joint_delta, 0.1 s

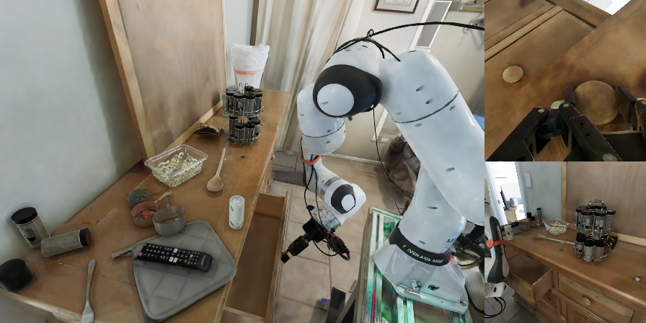R joints 13 46 -24 -155 120 102 -127, 318 68 -188, 45 68 -58, -15 70 70, 46. Camera 238 597 515, 38 -76 -54, -88 -48 5

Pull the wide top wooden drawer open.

R483510483480475470466518
